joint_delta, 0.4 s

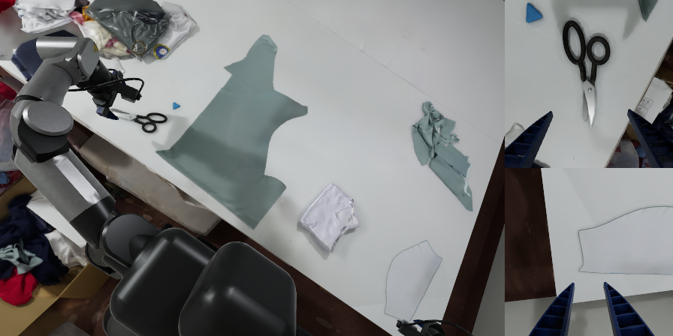R joints 2 -103 26 -55 58 -51 -49, 245 -749 119, 19 -21 -96, 98 10 17, 39. L joints -69 97 -93 -53 -49 -72 15, 308 595 114, 5 -13 -99, -93 -36 0, 101. Camera 124 84 1019, 29 -2 -96, 54 -82 18

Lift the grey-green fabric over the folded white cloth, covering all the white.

R500500500500500500500501 L490507502494492492494501
